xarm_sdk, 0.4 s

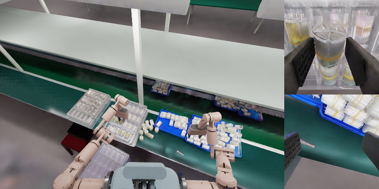R 417 -422 187, -1 -1 -100, -1 -100 1, 82. L 571 229 186, -8 3 -100, -36 -93 0, 39. Camera -53 -9 1343, 63 3 -77, 2 -100 -3
right.set_servo_cartesian([416.5, -422.0, 187.3, 179.3, 0.6, -0.5])
right.set_gripper_position(850)
left.set_servo_cartesian([570.6, 228.6, 186.5, -179.9, 4.8, -21.1])
left.set_gripper_position(408)

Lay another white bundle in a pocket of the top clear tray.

right.set_servo_cartesian([416.8, -422.0, 187.4, 179.3, 0.6, -0.5])
left.set_servo_cartesian([572.3, 229.2, 165.4, -179.9, 4.4, -21.0])
left.set_gripper_position(340)
